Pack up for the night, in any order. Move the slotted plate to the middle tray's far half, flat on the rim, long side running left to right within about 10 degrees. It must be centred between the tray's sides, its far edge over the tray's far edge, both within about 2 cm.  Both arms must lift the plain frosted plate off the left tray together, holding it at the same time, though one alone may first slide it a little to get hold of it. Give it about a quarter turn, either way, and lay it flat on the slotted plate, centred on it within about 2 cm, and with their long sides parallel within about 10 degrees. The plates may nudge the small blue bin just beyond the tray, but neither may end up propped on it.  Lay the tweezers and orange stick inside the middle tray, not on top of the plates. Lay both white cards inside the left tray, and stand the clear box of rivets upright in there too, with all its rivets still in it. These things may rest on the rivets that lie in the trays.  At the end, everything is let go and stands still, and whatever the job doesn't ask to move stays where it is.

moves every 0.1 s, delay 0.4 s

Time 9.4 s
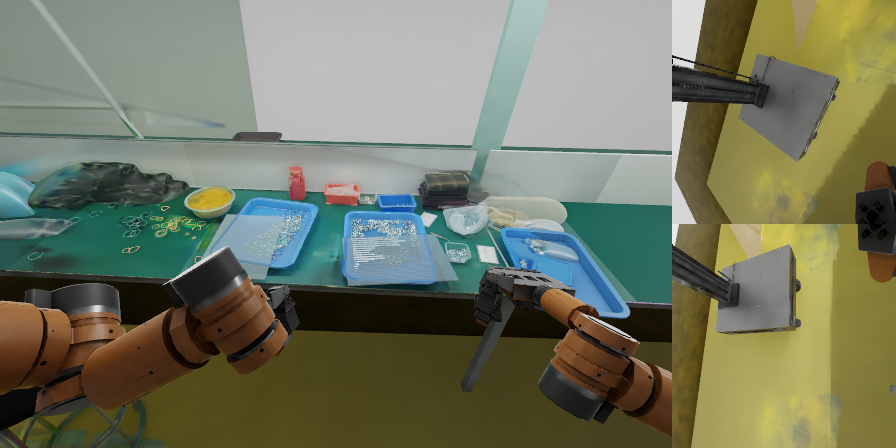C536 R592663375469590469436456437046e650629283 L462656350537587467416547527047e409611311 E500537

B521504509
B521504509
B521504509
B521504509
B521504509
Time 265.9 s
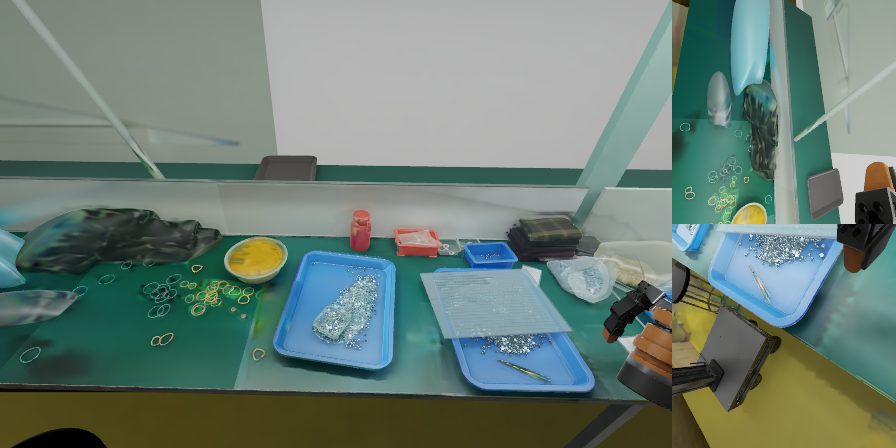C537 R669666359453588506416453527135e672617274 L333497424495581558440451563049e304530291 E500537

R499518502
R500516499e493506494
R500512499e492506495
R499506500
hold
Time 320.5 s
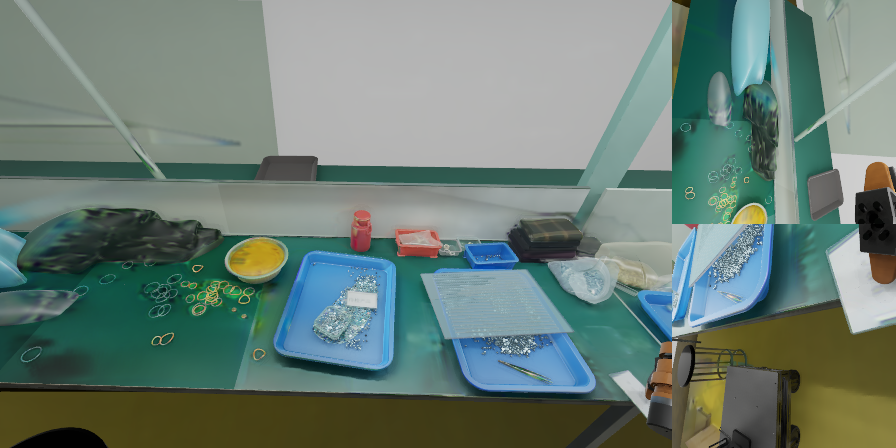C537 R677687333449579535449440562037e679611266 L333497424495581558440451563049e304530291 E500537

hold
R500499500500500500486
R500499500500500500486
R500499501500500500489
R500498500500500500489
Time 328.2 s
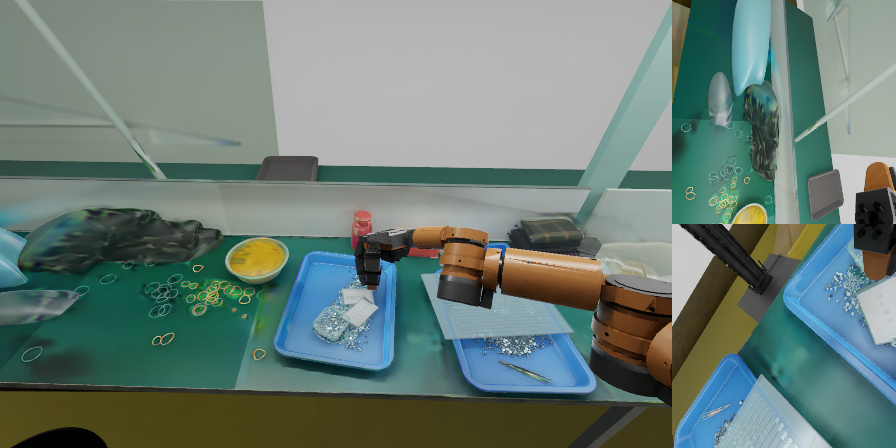C537 R523657398488582444486443419065e616598329 L333497423495581558440451563049e304530291 E500537

R542481476501512501500
R530485483501509501500
R519490490501506501500
R509493497501503501500
R502495501
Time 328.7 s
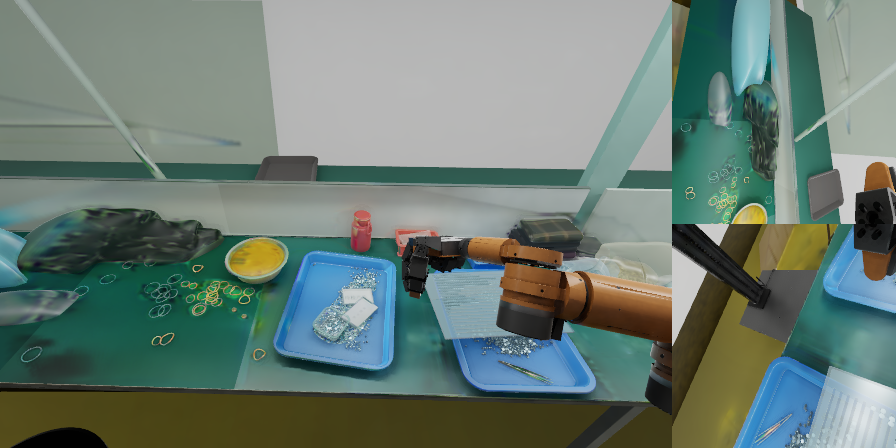C537 R548647382475582449466443425065e639606322 L333497424495581558440451563049e304530291 E500537

R501495503
R501496503
R501496502
R501495502
R500497502
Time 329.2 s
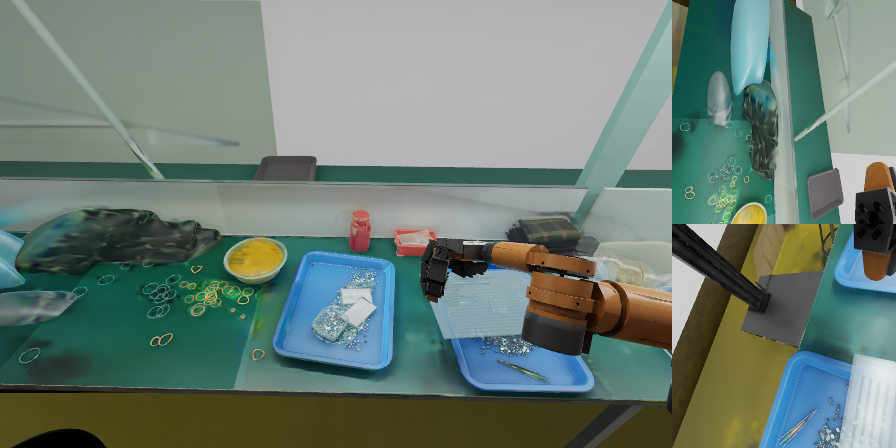C537 R555645377471582450461443428065e644607319 L333497424495581558440451563049e304530291 E500537

hold
hold
hold
hold
hold
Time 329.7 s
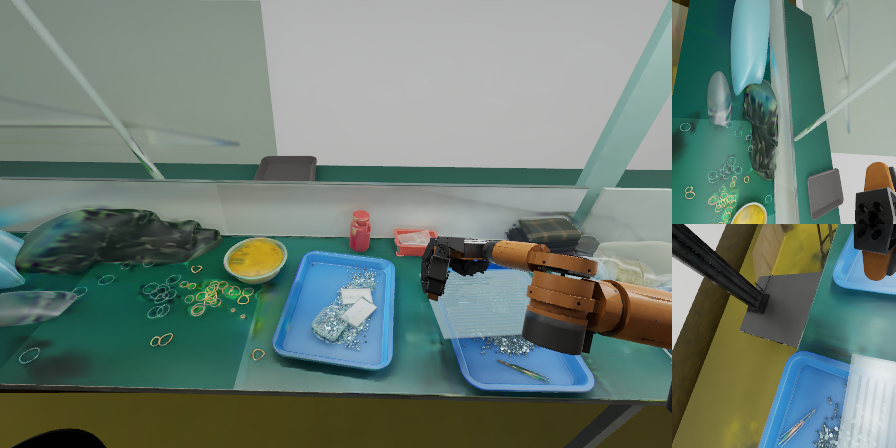C537 R555644378470582451461443427065e645607319 L333497424495581558440451563049e304530291 E500537

hold
hold
hold
hold
hold
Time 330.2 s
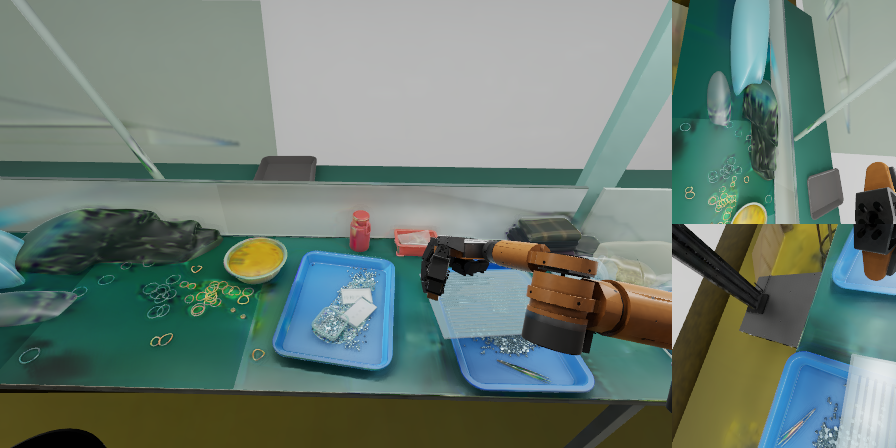C537 R555644378470582451461443427065e645607319 L333497424495581558440451563049e304530291 E500537

hold
hold
hold
hold
hold
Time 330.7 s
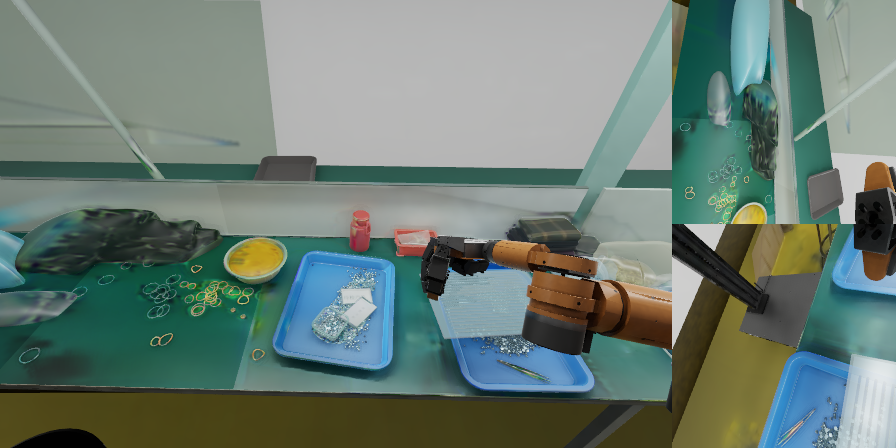C537 R555644378470582451461443427065e645607319 L333497424495581558440451563049e304530291 E500537

done
